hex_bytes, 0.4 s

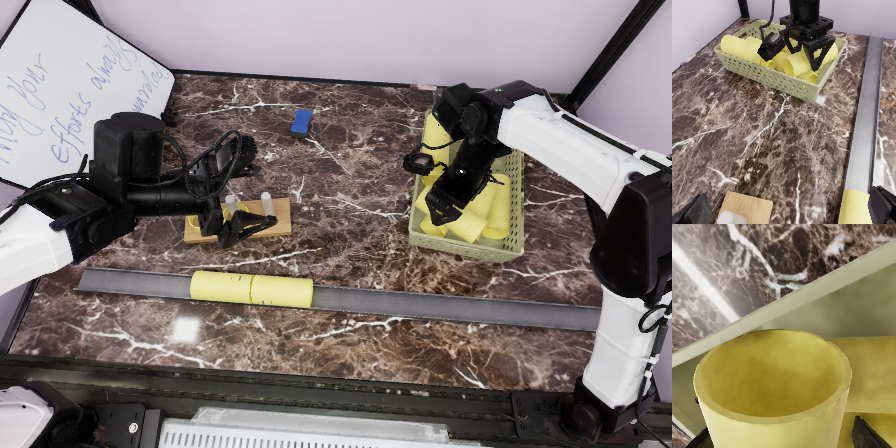R 224 642 364, -6 99 -11, 64 12 76, 73. L -104 506 307, 84 47 29, 33 -1 -94, 90. Camera 724, 2 89 46, 100 -2 0

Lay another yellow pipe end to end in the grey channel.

80480C8037FD81581FA64800800800800800800055
